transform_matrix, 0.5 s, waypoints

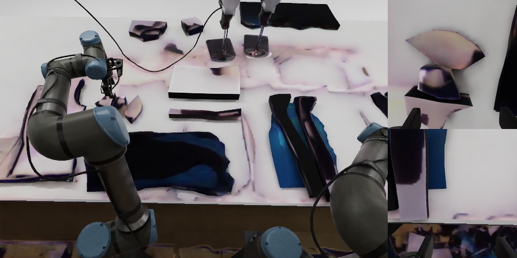R 239 -751 181, 0 0 -100, 0 -100 0, 73. L 683 394 198, 2 -2 -100, -99 -15 -1, 88. Camera -122 -23 1083, 55 1 -83, 2 -100 0
right matrix: 1.000 0.003 0.002 0.239 0.003 -1.000 0.002 -0.751 0.002 -0.002 -1.000 0.181; gripper: 0.073
left matrix: 0.149 -0.989 0.015 0.683 -0.989 -0.149 -0.021 0.394 0.023 -0.012 -1.000 0.198; gripper: 0.088

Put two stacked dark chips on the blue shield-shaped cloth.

right matrix: 1.000 0.002 0.000 0.239 0.002 -1.000 0.002 -0.751 0.000 -0.002 -1.000 0.181
left matrix: 0.074 -0.997 -0.003 0.723 -0.997 -0.074 -0.002 0.397 0.002 0.003 -1.000 0.140
